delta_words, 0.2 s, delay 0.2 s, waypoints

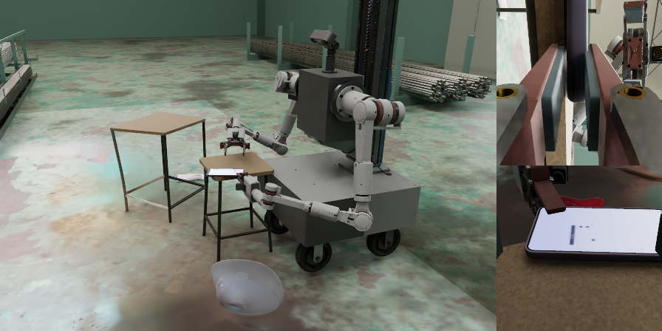R -64 642 1904, -2 30 -95, -100 0 2, 77. L -37 703 1783, -35 0 94, -1 -100 -1, 10. Camera 1142, 0 34 94, 100 0 0

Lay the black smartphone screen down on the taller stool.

R down 1 tipaway 0 L up 6 tipleft 1 close 10
